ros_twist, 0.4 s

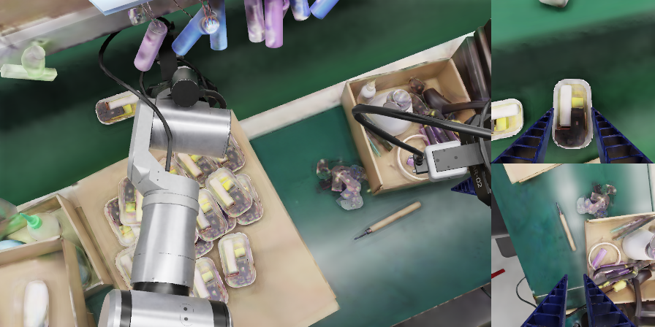R 227 -211 156, 5 20 -98, 97 -23 0, 23. L 577 95 28, 63 -14 -77, -22 -98 0, 51. Camera 146 146 879, 29 -12 -95, -38 -93 0

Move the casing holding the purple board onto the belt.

right_twist: {linear: {x: 0.000, y: 0.000, z: 0.000}, angular: {x: 0.00, y: 0.00, z: 0.00}}
right_gripper: {position: 0.023}
left_twist: {linear: {x: -0.001, y: 0.001, z: 0.000}, angular: {x: 0.00, y: 0.00, z: 0.01}}
left_gripper: {position: 0.046}
